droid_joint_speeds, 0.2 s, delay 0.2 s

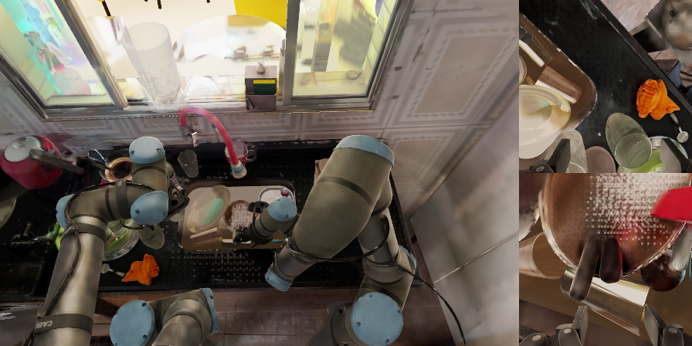R joints -32 -117 -143 12 105 58, 300 43 71, 1 43 -90, 4 -90 -43, 59. L joints -78 -64 -127 -82 99 146, 292 270 316, -12 12 -98, -70 70 17, 88. Camera -115 -31 1179, 55 1 -84, -2 -100 -2

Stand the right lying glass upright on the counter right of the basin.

[0.00, -0.04, 0.02, 0.03, 0.00, 0.00, 0.33, 0.00, 0.00, 0.00, 0.00, 0.00, 0.00, 0.00]
